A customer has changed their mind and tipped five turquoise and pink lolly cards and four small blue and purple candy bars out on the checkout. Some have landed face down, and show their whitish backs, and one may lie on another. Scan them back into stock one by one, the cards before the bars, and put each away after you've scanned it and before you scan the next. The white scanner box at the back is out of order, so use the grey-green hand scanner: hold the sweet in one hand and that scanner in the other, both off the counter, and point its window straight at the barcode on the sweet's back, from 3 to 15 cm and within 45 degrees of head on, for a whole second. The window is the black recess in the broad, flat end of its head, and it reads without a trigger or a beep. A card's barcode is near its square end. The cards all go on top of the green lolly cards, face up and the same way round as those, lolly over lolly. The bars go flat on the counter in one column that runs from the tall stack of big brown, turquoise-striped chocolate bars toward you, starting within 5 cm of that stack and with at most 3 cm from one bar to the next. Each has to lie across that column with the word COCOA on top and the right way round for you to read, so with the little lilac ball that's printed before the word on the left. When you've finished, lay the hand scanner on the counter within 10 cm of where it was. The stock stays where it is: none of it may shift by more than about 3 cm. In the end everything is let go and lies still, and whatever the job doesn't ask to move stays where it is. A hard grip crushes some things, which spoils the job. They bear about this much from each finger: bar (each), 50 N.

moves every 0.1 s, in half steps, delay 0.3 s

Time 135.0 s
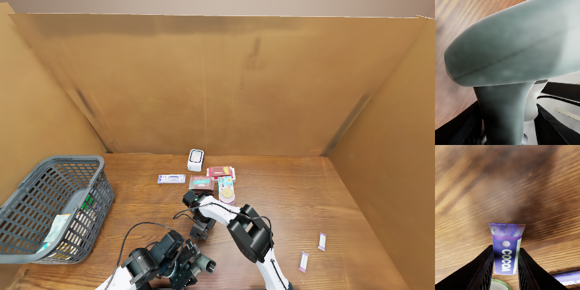C545 R491721332509599511414502552025 L480701277557582495554458427049

R425412500443578562500 L418532576460422515500
R423426495433578560500 L413534581455416511500
R432444488441562549500 L411528584456414505500
R443450487452548538500 L410524586458414499500
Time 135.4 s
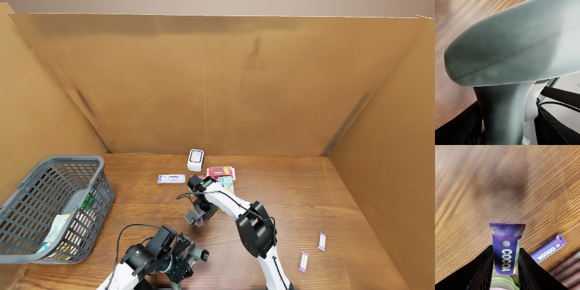C545 R485707336484599493437495578025 L471705285552586500576454454049

R455456488471528526500 L431510577467430496500
R467464492485516518500 L447506563476444495500
R477472498493510512500 L469496542489466496500
R483476500497506509500 L484492526495480496500
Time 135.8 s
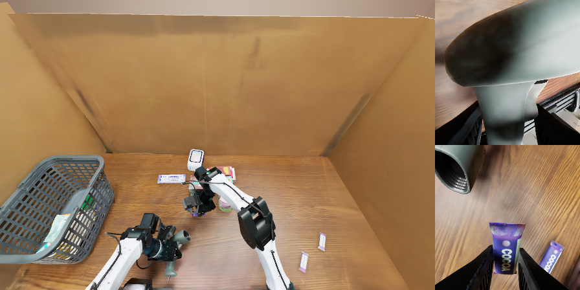C545 R479703335463590476460508591025 L456712298549587499587452509049

R487476500497504508500 L495488519501490498500
R489478502499502508500 L496488516501494498500
R490480505500502506500 L496488516503494499500
R495486502 L496490516
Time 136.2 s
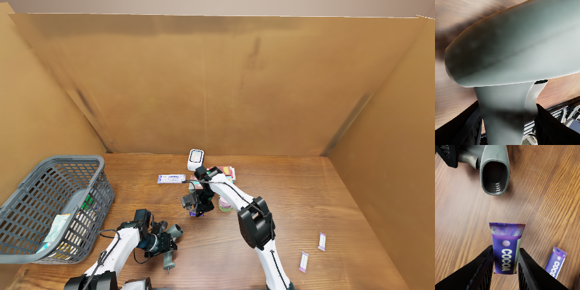C545 R477701334460588474463511592025 L453713301550587500584452523049

R497492501 L498492512
L497494508
L499498504
hold
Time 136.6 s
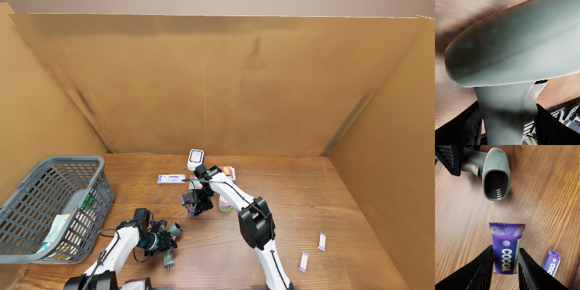C545 R476699335457587474464510593025 L453712303550587502584451524049

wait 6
R500504504502502494500
R504510508504504489500
R509538522512516462500
R517568534517528436500
